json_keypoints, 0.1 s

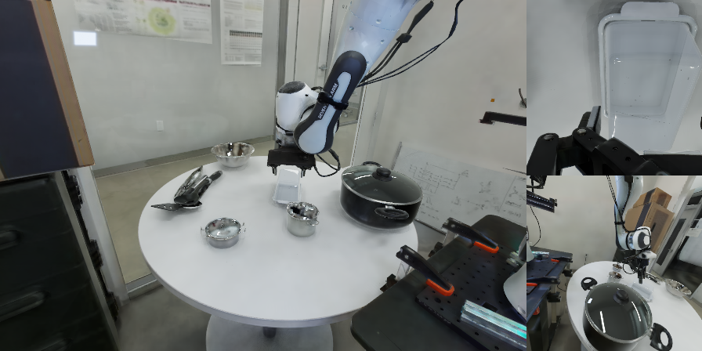R 679 -1 93, 25 -24 -94, 69 73 0, 86. Camera 38 551 499, 74 -51 -44, -56 -83 2
{"arm": {"points": [648.4, 27.9, 205.8, 642.2, -39.5, 93.5, 715.1, 37.2, 93.2]}}

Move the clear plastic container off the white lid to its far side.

{"arm": {"points": [652.5, 24.7, 197.8, 645.4, -42.0, 85.1, 718.7, 34.3, 85.0]}}
